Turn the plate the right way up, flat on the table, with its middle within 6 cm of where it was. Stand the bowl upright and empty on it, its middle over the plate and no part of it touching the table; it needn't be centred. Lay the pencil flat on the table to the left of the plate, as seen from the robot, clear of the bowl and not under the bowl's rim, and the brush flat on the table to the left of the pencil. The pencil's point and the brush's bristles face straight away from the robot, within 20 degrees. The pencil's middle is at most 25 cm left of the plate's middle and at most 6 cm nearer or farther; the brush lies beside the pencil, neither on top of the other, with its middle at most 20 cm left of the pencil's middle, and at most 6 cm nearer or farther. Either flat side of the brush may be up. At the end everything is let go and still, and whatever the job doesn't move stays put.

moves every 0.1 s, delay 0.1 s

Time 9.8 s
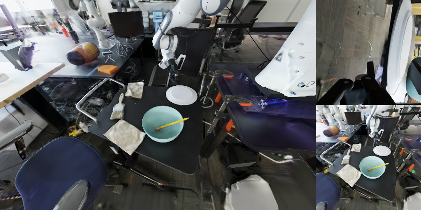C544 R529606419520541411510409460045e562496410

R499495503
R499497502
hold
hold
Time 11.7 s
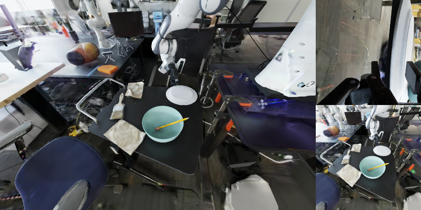C544 R530610410523539411506408462033e559496407

R498498496502502504469
R498498496502502504479
R497498496502502504490
R498499497502502504492
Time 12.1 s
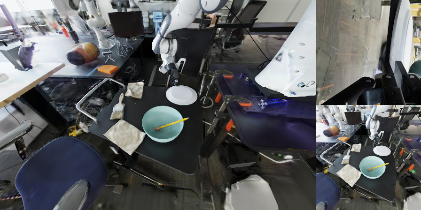C544 R530609410522539411507408462008e559494407

R499500497502502503492
R502501496501502501492
R505503496
R507504496
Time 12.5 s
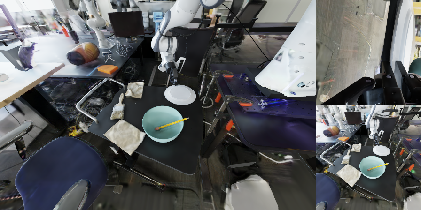C544 R528608409520541411510409460008e558491406

R506504498
R504503499
R502490499
R501476498
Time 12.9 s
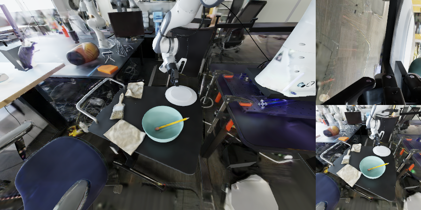C544 R529608408519540411509409460008e557489406

R502459494
R502444490
R503432485
R506426481
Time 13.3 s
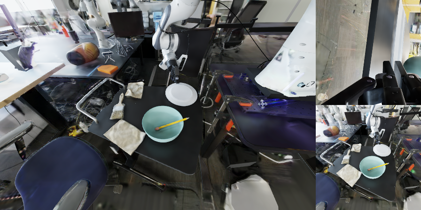C544 R529600407519541411509409460007e556481404

R509423476
R512422473499499499495
R513430474
R513438476
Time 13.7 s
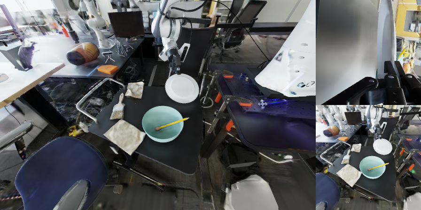C544 R529581402518541410509409460004e556463398

R512458484
R510474491
R508486497501498498497
R507493501501498497496
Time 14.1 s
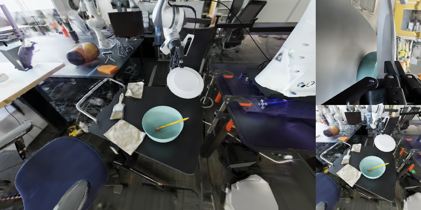C544 R530570396517541410510409461004e559451394

R504495503500498498497
R500496503
R498497503
R497497502
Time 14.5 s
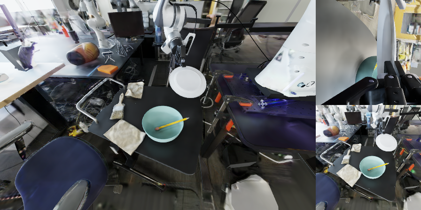C544 R533569396519541411510409460004e559449394

R497498502
R497498502
R497498501
R498499500
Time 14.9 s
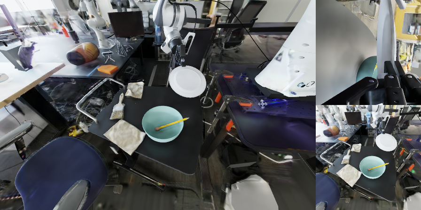C544 R532568397519542411509409459004e559449394

hold
hold
hold
hold
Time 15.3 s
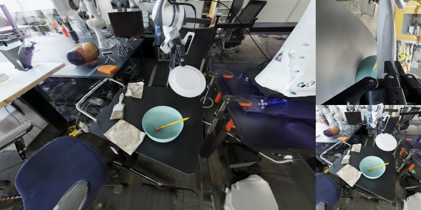C544 R532568396519541411509409460004e560449394

R501502501
R500502501
R500502500
R500502500
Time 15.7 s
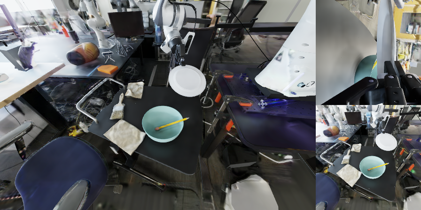C544 R532568397519540411509409461004e560449394

hold
hold
hold
hold
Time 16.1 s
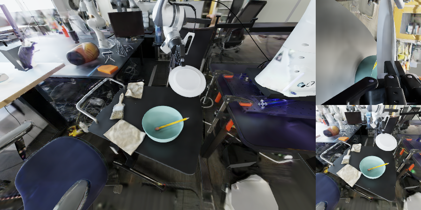C544 R532568397519540411509408461004e559450394

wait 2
R500500500505509480496
R500500500509518459497
R500500500513525444497
R499501499514528437497
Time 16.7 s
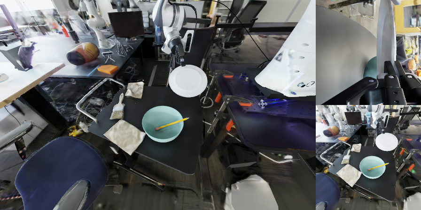C544 R532568397520540411484411457004e559450394

R496502498515531434497
R495502498516532433497
R495503498516532432497
R495502499516532432497
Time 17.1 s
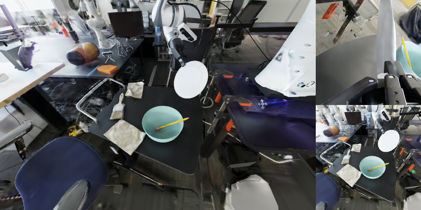C544 R533568397521540411423451460004e557451391

R495502499516533432497
R495503500516533432497
R495503500516533432497
R495503500516532432497
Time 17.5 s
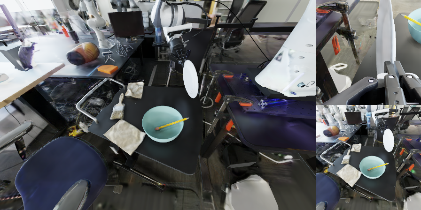C544 R533567397521539411405529490004e553454386

R495502499517532432497
R495502499517532432497
R495502499517532432497
R495502500517532433497
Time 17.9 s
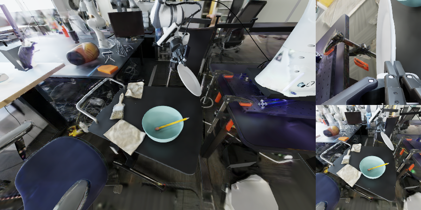C544 R533567397522539411448582524004e551456383

R493513492514524454497
R490524484511515474497
R489535477509507489497
R490544474509504496497
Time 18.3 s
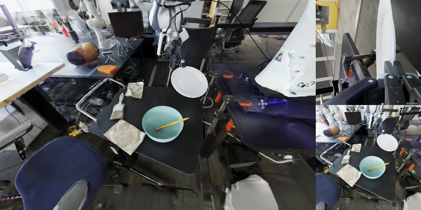C544 R531571394522540411488591539004e548459379

R491545474508502500497
R492548483507503501497
R492549493506503501497
R493537500505504502497
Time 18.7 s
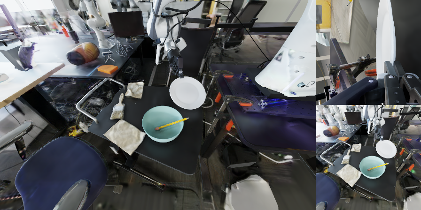C544 R530582387524544413489590543004e546463375

R493536507503504502497
R491533511503504502497
R490533513502503503497
R490527511503503503496
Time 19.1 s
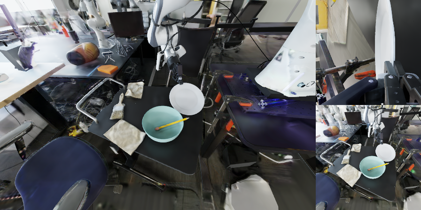C544 R530591387524544414490590543004e545470376

R491527510503503503496
R491526508504503502496
R491526507504503502496
R491526507504503502496
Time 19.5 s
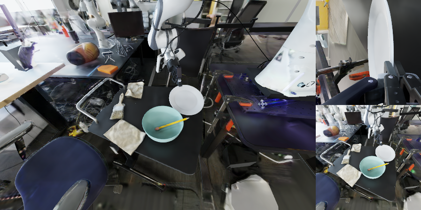C544 R530596388523544413490590543004e545474379

R492525507504503502496
R492521507504503502496
R492521507504503502496
R492521506504503502496
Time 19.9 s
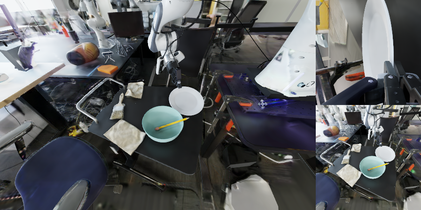C544 R530598389524543413490590542005e545477380

R492522506505503502496
R492520506505503502496
R492518506505503502496
R492516506505503502496
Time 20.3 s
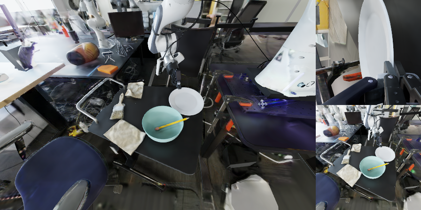C544 R530600389524543413490590542005e545478381

R493515505505503502496
R493515505505503502496
R493515505505503502496
R494512505504503502496
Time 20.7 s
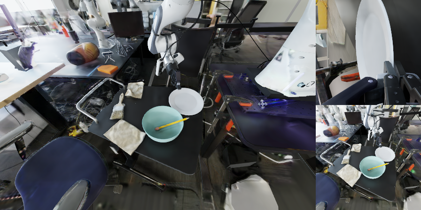C544 R529602389523545414489589544005e545479381

R495508504503503501495
R497504503
R498502502
hold
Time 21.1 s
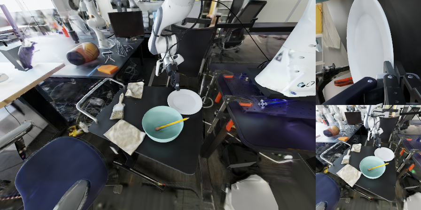C544 R528604390521547414490588546005e545479381

hold
hold
hold
R501499499500500500514
R501499499500500500512
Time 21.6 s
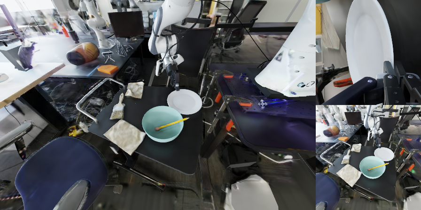C544 R527604391520548414490588546006e545479381

R501498499499499500511
R502495497
R502495497
R502495497
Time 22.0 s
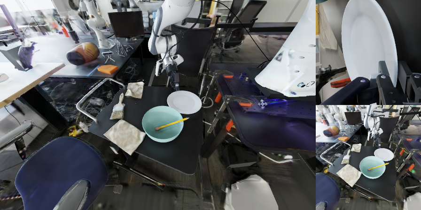C544 R527605391520549415490587548018e545479381

R502495497
R503495498
R502495499
R502496500
R502497501
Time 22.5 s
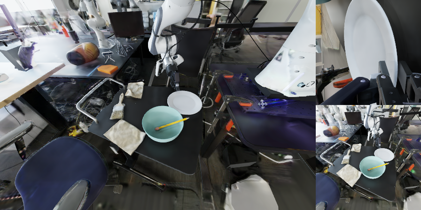C544 R527604390520547414490588546018e545479381

R500497510
R497496520
R496487524
R495480525
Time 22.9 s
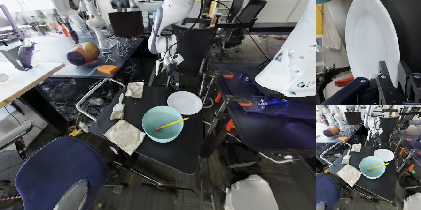C544 R527603392520547414489589545018e545479382

R494465513502499500528
R492452500503499500528
R485454481508496503524
R481460467513495504514
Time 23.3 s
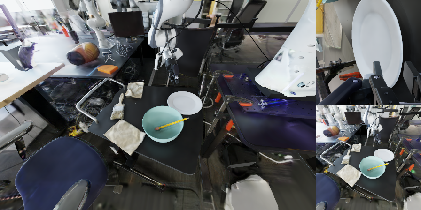C544 R525594397520547414487588545041e546473382

R482472460515494505500
R483482455518493505500
R484487455519493506500
R487490460519494506500
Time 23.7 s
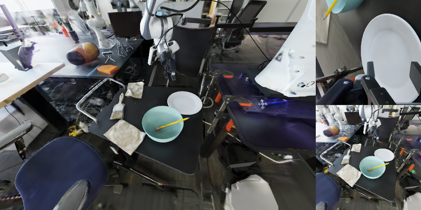C544 R518587387523557421479582553045e546462371

R485489462519495507500
R483488462519495508500
R483489466517496508500
R481489464517496508500
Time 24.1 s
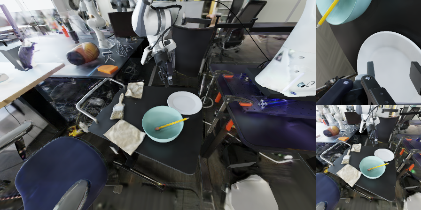C544 R512585375526570434468571563045e548452356

R480491464518496508500
R481492467517497508500
R479493466518496509500
R477493466518496509500
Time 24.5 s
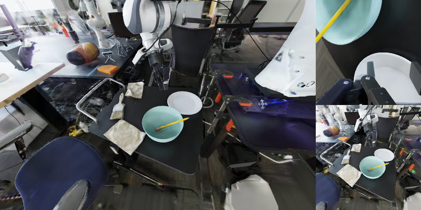C544 R504584364525581447459558570045e552445344

R478494469517496508500
R479494471516496508500
R481495476515496507500
R484496481514496507500
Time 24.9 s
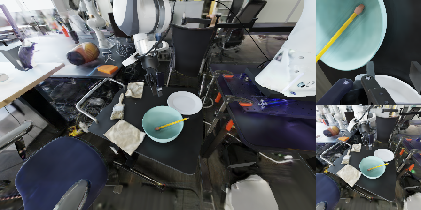C544 R496583352521590462450543575045e557442333

R486496485513497506500
R490495491510498505500
R492495493510498505500
R493495496510498505500
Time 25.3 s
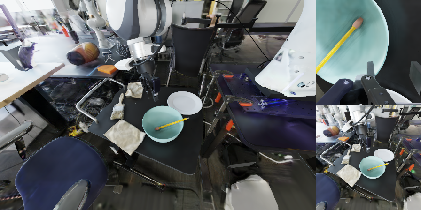C544 R492584347518594471444534576045e560441327

R493495496510498505500
R494495495509499505500
R495495495509499505500
R495496496509499505500
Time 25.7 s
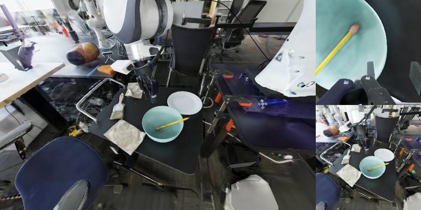C544 R490584345516596477442528576045e561441324

R496496496509498504500
R497496498507499504500
R499496501506500503500
R500497504505501503500
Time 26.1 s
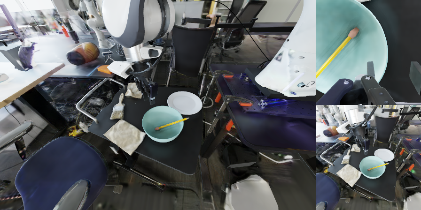C544 R488583343514597482439523576045e562441322

R501497505504501502500
R501497504504501502500
R500497503503501502500
R501497502503501502500
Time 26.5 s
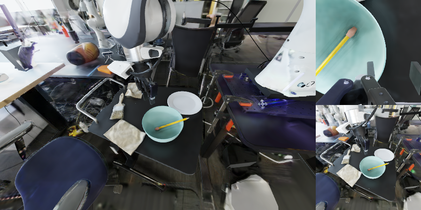C544 R488583344513598484439521576045e563441321

R501497500
R501497499
R501496499
R500497499
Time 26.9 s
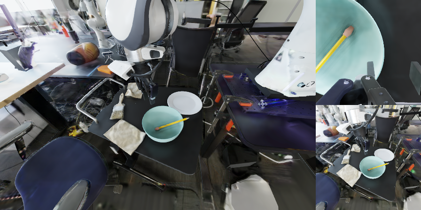C544 R488583344512598486439518577045e564441320

R500498500
hold
hold
hold
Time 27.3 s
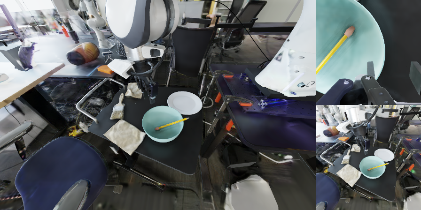C544 R488582344512598486439519577045e564440320

hold
R501515497
R504528494
R505541491
R505550491
R502547493
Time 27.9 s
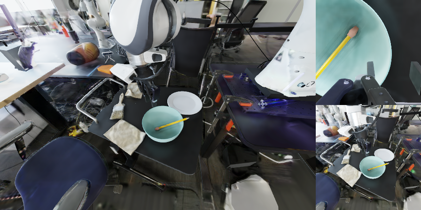C544 R491588341513598486440519577045e563442320

R499541496
R494531497
R491523498
R490517498498499502460
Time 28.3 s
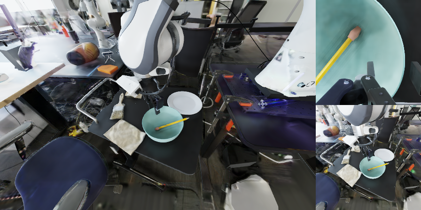C544 R494596340514598487440519578045e561446319

R490514499498499502460
R490512499498499502460
R491512500498499502470
R491512499498499501480
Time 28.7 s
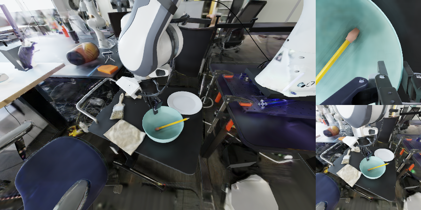C544 R493597340513598487440518578010e560447319

R492512499498499501490
R494512500
R497511502
R498510501
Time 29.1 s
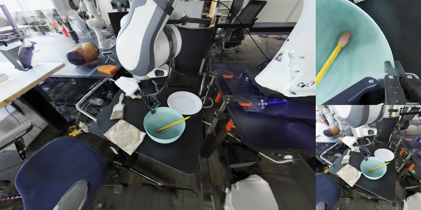C544 R492597340512598485439519577004e560448319

R498510501
R498510501
R498509501
R498509501
R498497501
R498484501
R498472501
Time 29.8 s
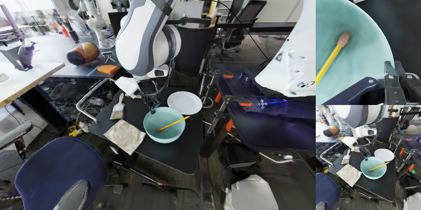C544 R491597340512598485439519577004e560447319

R499460501
R503463500
R508470497
R513479495499501497497
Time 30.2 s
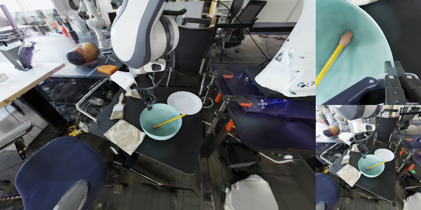C544 R487592341509599486438517576003e561445319

R515485496500501496497
R516487496500501496497
R512487496500501497497
R508489497
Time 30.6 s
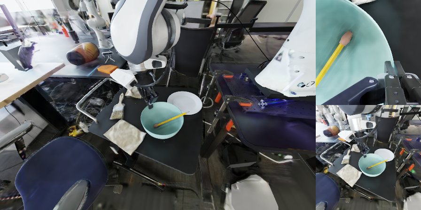C544 R490590341511598486438518577003e562443320

R504493498
R501497500
hold
R498502502
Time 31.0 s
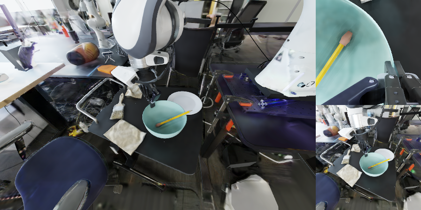C544 R492587340512598485439519577003e564441320

R497503501
R497503501
R497503501
R497503501
R497503501
R497503501
R497503501
R497503501
R497503501
R497502501
R498502500
hold
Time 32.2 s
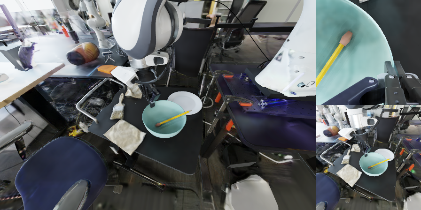C544 R491587340512598486439519577003e564441320

hold
hold
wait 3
R503499501499492500497
R505499503499484500497
